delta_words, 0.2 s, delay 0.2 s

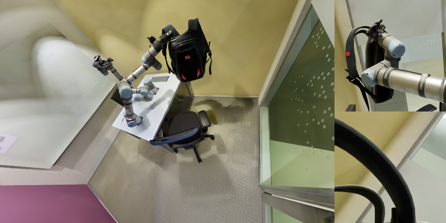R -93 265 949, 95 -29 9, -11 -60 -79, 12. L -846 294 1128, 93 14 -35, -37 16 -92, 87. Camera 978, -34 74 58, 91 42 0

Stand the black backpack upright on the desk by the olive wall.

R left 60 down 48 away 178 ccw 3 tipleft 2 close 12 L right 0 tipaway 0
